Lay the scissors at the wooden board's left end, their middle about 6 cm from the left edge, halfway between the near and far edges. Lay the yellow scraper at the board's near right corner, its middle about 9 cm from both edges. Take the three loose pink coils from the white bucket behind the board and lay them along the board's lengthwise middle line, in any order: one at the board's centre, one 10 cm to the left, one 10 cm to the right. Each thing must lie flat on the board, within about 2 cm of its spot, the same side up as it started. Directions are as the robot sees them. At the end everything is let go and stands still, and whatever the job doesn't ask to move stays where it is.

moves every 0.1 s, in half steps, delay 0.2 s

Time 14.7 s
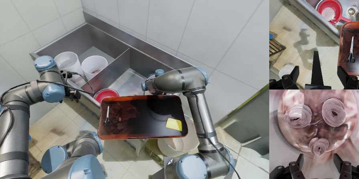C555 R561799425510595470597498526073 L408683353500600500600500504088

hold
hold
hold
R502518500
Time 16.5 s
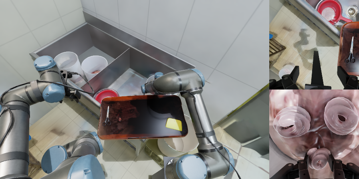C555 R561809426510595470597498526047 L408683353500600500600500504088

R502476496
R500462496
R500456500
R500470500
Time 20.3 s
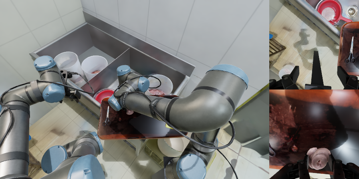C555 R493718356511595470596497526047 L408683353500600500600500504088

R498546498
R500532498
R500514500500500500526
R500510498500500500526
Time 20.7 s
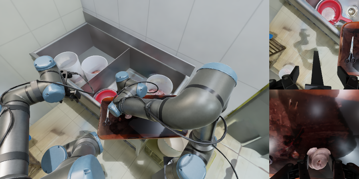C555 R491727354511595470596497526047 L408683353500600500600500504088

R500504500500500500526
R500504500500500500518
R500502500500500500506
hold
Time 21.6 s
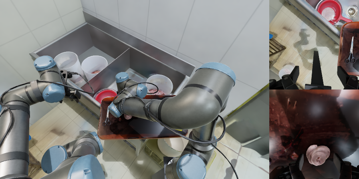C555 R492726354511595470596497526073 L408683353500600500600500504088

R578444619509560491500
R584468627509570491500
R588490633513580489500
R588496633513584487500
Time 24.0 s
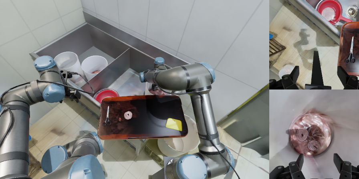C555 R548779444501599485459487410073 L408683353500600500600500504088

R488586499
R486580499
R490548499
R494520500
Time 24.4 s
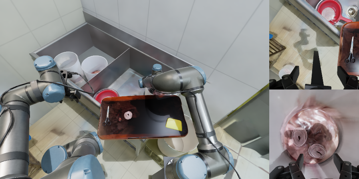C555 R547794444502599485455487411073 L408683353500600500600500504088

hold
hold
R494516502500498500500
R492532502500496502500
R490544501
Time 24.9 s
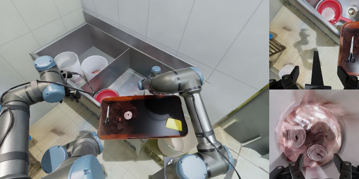C555 R546799444502599485456487411073 L408683353500600500600500504088

R492540499
R494536498
R496532498
R496526498
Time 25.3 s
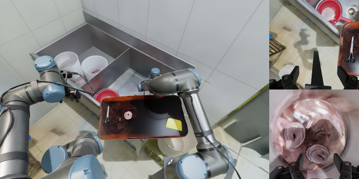C555 R545805444501599485457487411073 L408683353500600500600500504088

R498520498
R498512498500500500460
R500506498500500500460
R500504498500500500460
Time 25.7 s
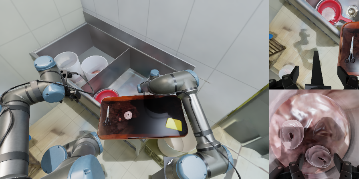C555 R544809444501599485457487411073 L408683353500600500600500504088

R502504494498500498472
R502504494498500498481
R502504494498500498481
R504492494500500500481
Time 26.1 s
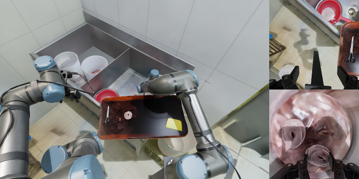C555 R544809445501599486457488411049 L408683353500600500600500504088

R506478496
R508462498
R508454503
R506468502
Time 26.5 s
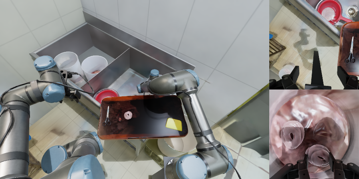C555 R544808444502599486457488411049 L408683353500600500600500504088

R504484500
R502496500
R504498500
R502496502
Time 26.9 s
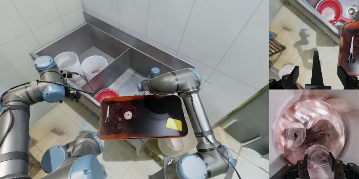C555 R545803444501599486457488411049 L408683353500600500600500504088

R502496502
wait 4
R506474502
R510448503
R516408505
R518390505
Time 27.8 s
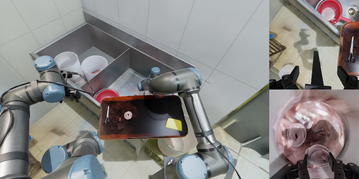C555 R546800445501599486457488411049 L408683353500600500600500504088

R516368499
R512362493
R505354486
R503352484
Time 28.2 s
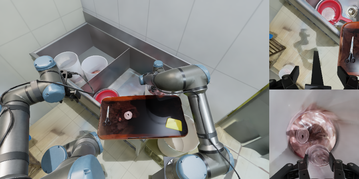C555 R548780445501599486457488411049 L408683353500600500600500504088

R503350482
R501350484
R498352476
R494352468
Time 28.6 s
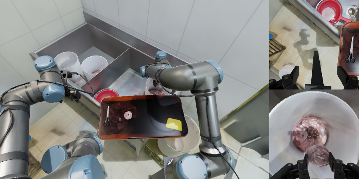C555 R550750442501599486457488411049 L408683353500600500600500504088

R485362445
R478370429
R464400400
R455420385
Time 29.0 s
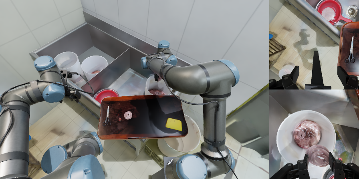C555 R548727436502599486457488411049 L408683353500600500600500504088

R444458367
R441476363
R439496360
R439498360
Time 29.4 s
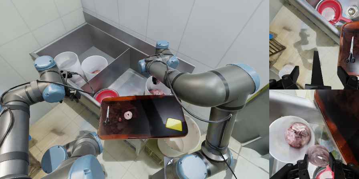C555 R539714412502599486457488411049 L408683353500600500600500504088

R439502360
R439502360
R439502360
R439502360
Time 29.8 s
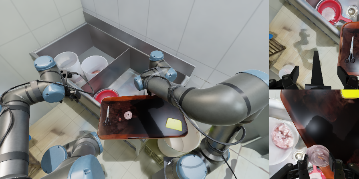C555 R529713386502599486457488411049 L408683353500600500600500504088

R446512375
R453522393
R467538426
R477548445
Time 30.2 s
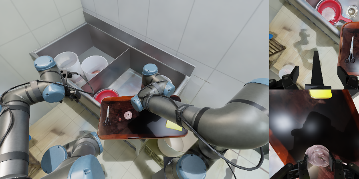C555 R519715363502599486457488411049 L408683353500600500600500504088

R488554473
R495556484
R498542496
R500532496
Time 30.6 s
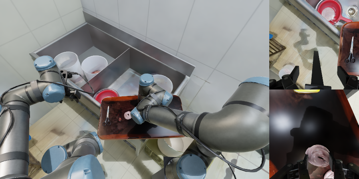C555 R516723357501599486457488410049 L408683353500600500600500504088

R498516498498498500525
R500510498498498500525
R500504498498500500525
R500502498498500500517
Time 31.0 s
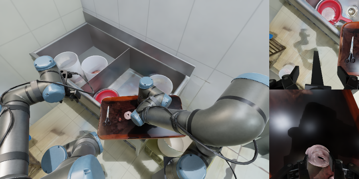C555 R516727356501599486457488410052 L408683353500600500600500504088

R500502498498500500505
hold
hold
hold
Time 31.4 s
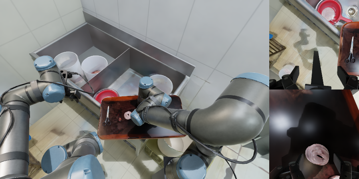C555 R516727356501599485458487410073 L408683353500600500600500504088

R500474502
R500446504500502500500
R519424543502516498500
R539424580502530498500
R560448621504548496500
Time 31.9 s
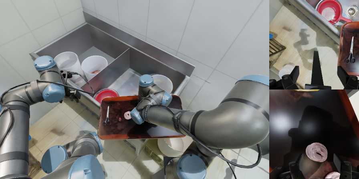C555 R516722357501599485457487411073 L408683353500600500600500504088

R564472630504556496500
R569494640504566496500
R569496640504570496500
R569500638504572496500
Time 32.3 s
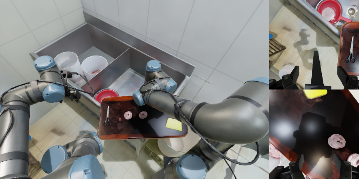C555 R526713377499599487432490427073 L408683353500600500600500504088

R569502638504574494500
R569502638504572496500
R569502638502570496500
R569516636502562496500
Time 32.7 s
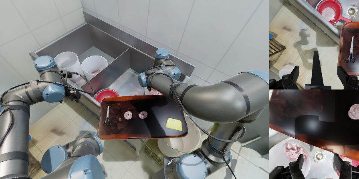C555 R538713403497599490407493464073 L408683353500600500600500504088

R569532634502558496500
R562562620502544496500
R555580609502536496500
R543606583500528498500
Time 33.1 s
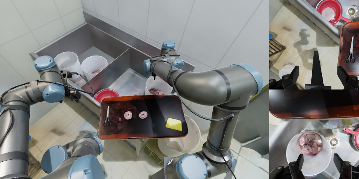C555 R550716427496600493400496502073 L408683353500600500600500504088

R536616568500528498500
R525628543500528498500
R516632533500532496500
R513638523500534496500
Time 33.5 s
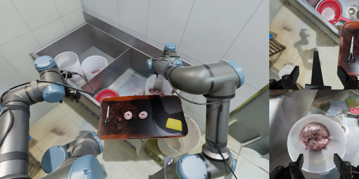C555 R558738443496600494403498523073 L408683353500600500600500504088

R513638521498536498500
R513638519500534498500
R511638519500532498500
R509632517500526498500
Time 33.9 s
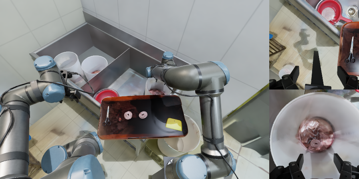C555 R560759447497600495409499541073 L408683353500600500600500504088

R511626515498520498500
R509610509500512498500
R506600506
R504586502
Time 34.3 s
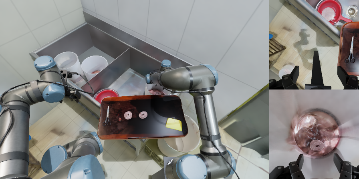C555 R562782450497600495416501555073 L408683353500600500600500504088

R502580502
R502548502
R502520500
R500500500
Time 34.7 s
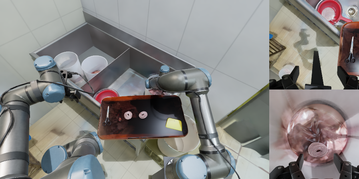C555 R563798450498600495417501556073 L408683353500600500600500504088

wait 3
R500518500498500502500
R498536500
R498548500
R500544498
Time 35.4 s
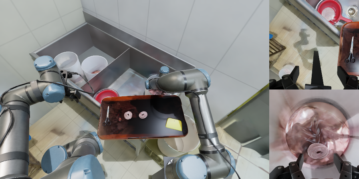C555 R563800451497600495417501556073 L408683353500600500600500504088

R500538500
R500534500
R500526500
R500520500
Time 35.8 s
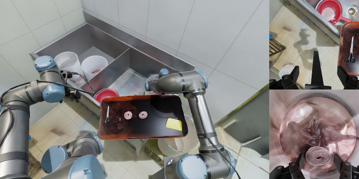C555 R563808451497600494417501556073 L408683353500600500600500504088

R500512500500500500460
R500508500500500500460
R502504500498500500460
R502504496498500500472
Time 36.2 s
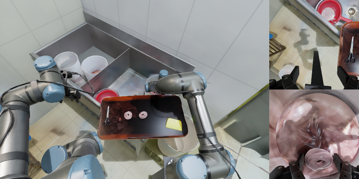C555 R563810451497600495417500556065 L408683353500600500600500504088

R502506494498500500478
R502506494500502500478
R502492494498502500478
R502478494
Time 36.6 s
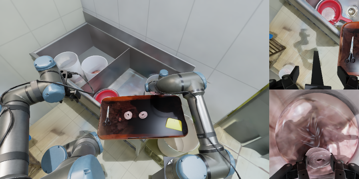C555 R562810451497600495417500556052 L408683353500600500600500504088

R502462494
R500454500
R500468500
R500484500
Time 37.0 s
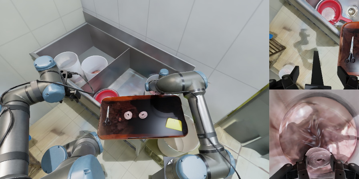C555 R563807450497600494418501557052 L408683353500600500600500504088

hold
hold
R498468500
R498440498
R498398498
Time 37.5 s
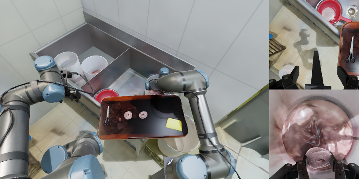C555 R563803450497600494418501557052 L408683353500600500600500504088

R496380496
R493358490
R491350485
R489342481
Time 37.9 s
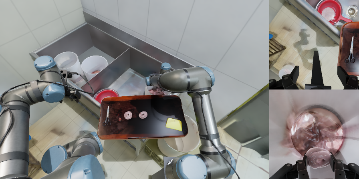C555 R563786450497600494418501557052 L408683353500600500600500504088

R489340479
R489340477
R489340477
R486344465
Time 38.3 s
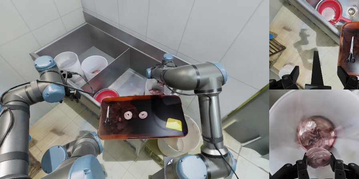C555 R561758446497600494418501557052 L408683353500600500600500504088

R483348455
R479364425
R474376407
R470410376
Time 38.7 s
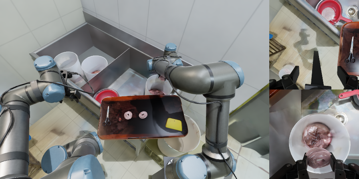C555 R559730439497600494418501557052 L408683353500600500600500504088

R467434364
R464470348
R462486348
R464500344
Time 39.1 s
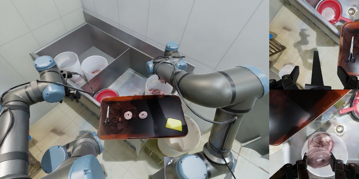C555 R553714414497600494418501557052 L408683353500600500600500504088

R464500346
R466500344
R464502344
R469510358
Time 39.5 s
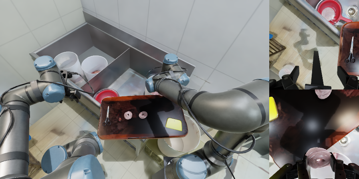C555 R547714386497600494418501557052 L408683353500600500600500504088

R470520372
R478534407
R484544433
R492554468
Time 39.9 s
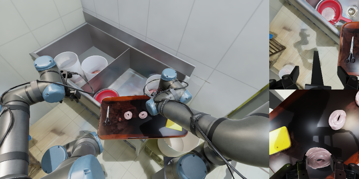C555 R542717362497600494418501557052 L408683353500600500600500504088

R495558482
R498546496
R498530496
R500514500500498500521
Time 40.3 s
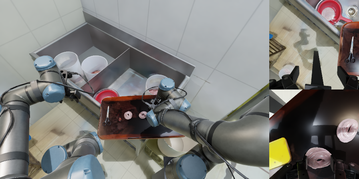C555 R541727358496600494418500557052 L408683353500600500600500504088

R500508498500498498521
R500504500500498498521
R500502498500500498515
hold
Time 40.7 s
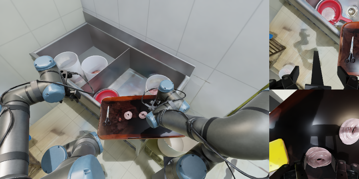C555 R541728358497600494417501556064 L408683353500600500600500504088

hold
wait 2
R500478500
R500454500
R506412500500500502515
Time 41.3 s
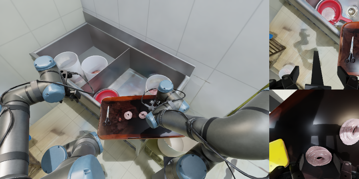C555 R541728357497600494417501556073 L408683353500600500600500504088

R512390499500500502515
R540378492500500502514
R561384484
R587398479
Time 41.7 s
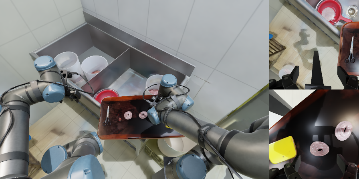C555 R543713357497600494417501556086 L408683353500600500600500504088

R593410476
R581434481
R563448484
R532472494
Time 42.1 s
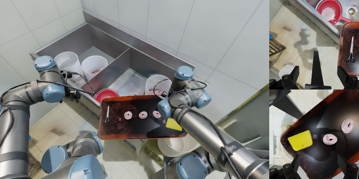C555 R557696353497600494417501556088 L408683353500600500600500504088

R514486497
hold
hold
hold
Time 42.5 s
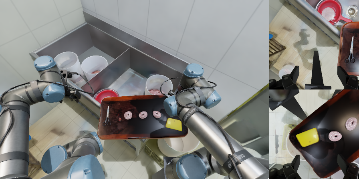C555 R563691351497600494417501556088 L408683353500600500600500504088

hold
hold
hold
hold
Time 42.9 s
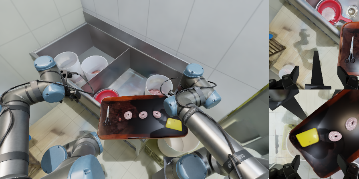C555 R563691351497600494417501556088 L408683353500600500600500504088

hold
hold
hold
hold
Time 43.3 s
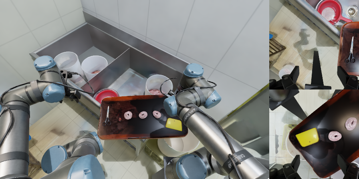C555 R563691351497600494417501556088 L408683353500600500600500504088

hold
hold
hold
hold
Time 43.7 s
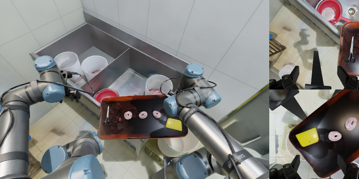C555 R563691351497600494417501556088 L408683353500600500600500504088

done
